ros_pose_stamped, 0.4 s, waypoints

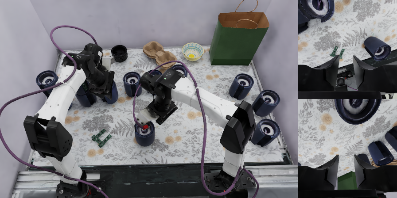R 256 -57 171, 2 11 -99, 72 69 9, 35. L 333 177 202, 26 -24 -94, -30 -94 16, 34. Camera -178 11 952, 54 -1 -84, -6 -100 -3
right_pose: {position: {x: 0.2561, y: -0.0573, z: 0.1706}, orientation: {x: -0.393, y: -0.918, z: -0.056, w: 0.014}}
right_gripper: {position: 0.0350}
left_pose: {position: {x: 0.3329, y: 0.1768, z: 0.2024}, orientation: {x: 0.974, y: -0.138, z: 0.146, w: 0.104}}
left_gripper: {position: 0.0339}

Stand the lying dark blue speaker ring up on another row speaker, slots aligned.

right_pose: {position: {x: 0.3104, y: -0.2290, z: 0.1770}, orientation: {x: -0.624, y: -0.781, z: -0.023, w: -0.033}}
right_gripper: {position: 0.0351}
left_pose: {position: {x: 0.2246, y: 0.0469, z: 0.1839}, orientation: {x: 0.884, y: -0.367, z: 0.245, w: 0.155}}
left_gripper: {position: 0.0345}
